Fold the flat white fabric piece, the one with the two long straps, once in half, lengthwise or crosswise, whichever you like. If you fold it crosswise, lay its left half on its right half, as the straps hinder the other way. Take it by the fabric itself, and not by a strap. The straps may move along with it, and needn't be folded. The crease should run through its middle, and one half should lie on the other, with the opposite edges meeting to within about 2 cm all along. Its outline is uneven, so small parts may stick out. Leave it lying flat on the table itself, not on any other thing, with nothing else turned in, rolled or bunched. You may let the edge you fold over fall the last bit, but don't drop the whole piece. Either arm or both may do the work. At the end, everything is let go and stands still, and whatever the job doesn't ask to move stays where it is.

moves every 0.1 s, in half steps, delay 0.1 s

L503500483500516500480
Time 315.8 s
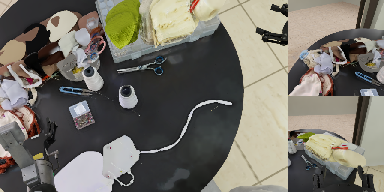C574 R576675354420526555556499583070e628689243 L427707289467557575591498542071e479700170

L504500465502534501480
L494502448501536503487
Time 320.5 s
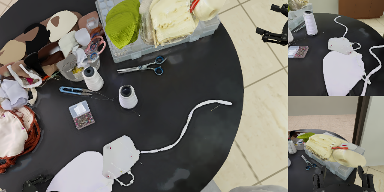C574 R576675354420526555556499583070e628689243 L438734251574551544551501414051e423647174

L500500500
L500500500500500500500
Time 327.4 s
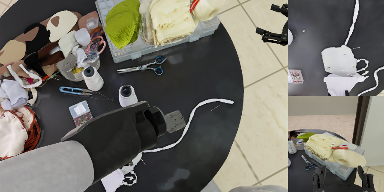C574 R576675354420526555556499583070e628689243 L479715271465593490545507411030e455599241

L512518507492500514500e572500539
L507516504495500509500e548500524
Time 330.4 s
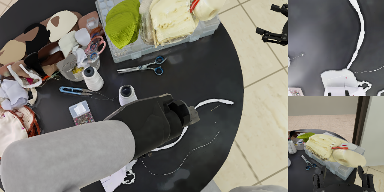C574 R576675354420526555556499583070e628689243 L488725277462592489544508411030e468606252

L511508502501500498500
L511510504502500497500
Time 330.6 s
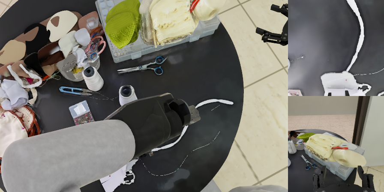C574 R576675354420526555556499583070e628689243 L489726277462592489545508411030e468607252

L511512504
L511510504502500497500
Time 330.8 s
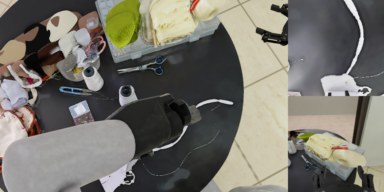C574 R576675354420526555556499583070e628689243 L490727278463592490545508411030e468608253

L508506502
L504502500
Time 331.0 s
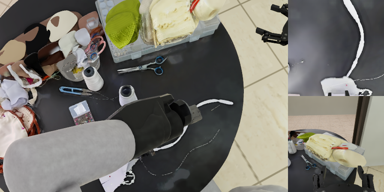C574 R576675354420526555556499583070e628689243 L490728278464593490545508411030e468609253

hold
hold
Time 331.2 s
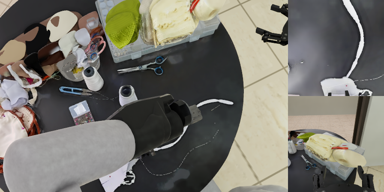C574 R576675354420526555556499583070e628689243 L491728278464593491545508411030e468609253

L503500499500500500519
L503500499500500500519
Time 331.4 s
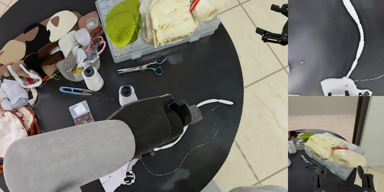C574 R576675354420526555556499583070e628689243 L491728278464593490545508411032e468609253

L500500500500502500512
hold
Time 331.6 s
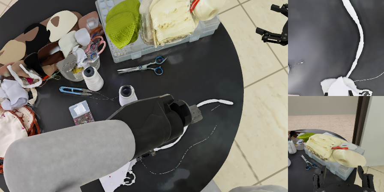C574 R576675354420526555556499583070e628689243 L491728278464593491545508411046e468609253

hold
hold
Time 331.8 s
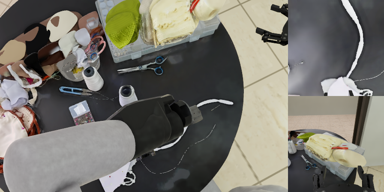C574 R576675354420526555556499583070e628689243 L491728278464593491544508411047e467609253

hold
L495466497502500485500
L491432495506502471500
L471416494511500467500
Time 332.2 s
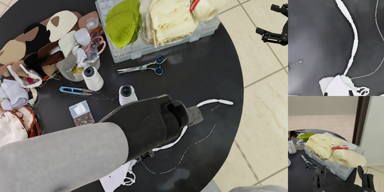C574 R576675354420526555556499583070e628689243 L491724277471595491544505410047e462606249

L460420485511500467500e417422392
L444432476510500468500e419436377
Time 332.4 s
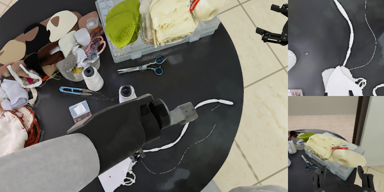C574 R576675354420526555556499583070e628689243 L489716276484599495544502410047e453599239

L430440472510500471500
L456468481506498482500
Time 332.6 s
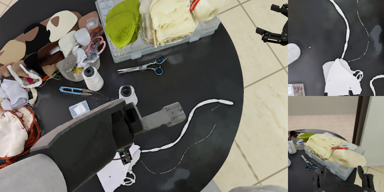C574 R576675354420526555556499583070e628689243 L483710274496600498543500410047e445593228

L481488493e479500469
hold
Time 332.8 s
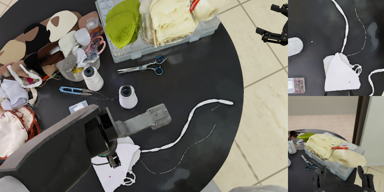C574 R576675354420526555556499583070e628689243 L479707272500600500544500410047e441592220

hold
hold
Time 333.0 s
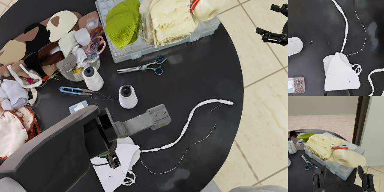C574 R576675354420526555556499583070e628689243 L479707272500600500544500410047e440592220

hold
hold
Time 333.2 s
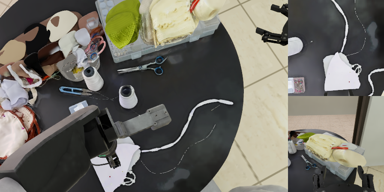C574 R576675354420526555556499583070e628689243 L479707272500600500544500410047e440592220

hold
hold
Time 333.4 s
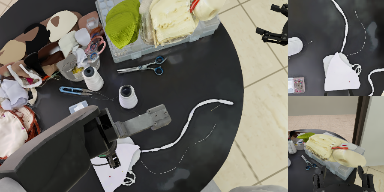C574 R576675354420526555556499583070e628689243 L479707272500600500544500410047e440592220

hold
hold
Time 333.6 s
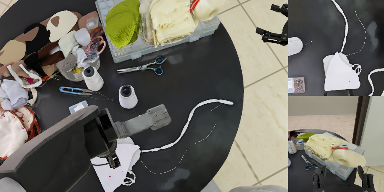C574 R576675354420526555556499583070e628689243 L479707272500600500544500410047e440592220

hold
hold
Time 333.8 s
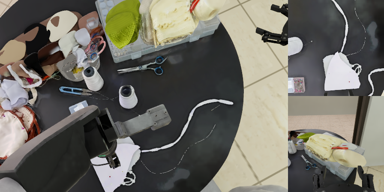C574 R576675354420526555556499583070e628689243 L479707272500600500544500410047e440592220

hold
hold
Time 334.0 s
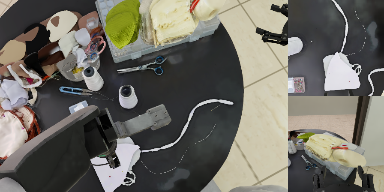C574 R576675354420526555556499583070e628689243 L479707272500600500544500410047e440592220

hold
hold
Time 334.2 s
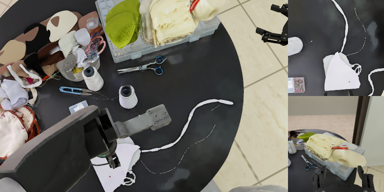C574 R576675354420526555556499583070e628689243 L479707272500600500544500410047e440592220

done
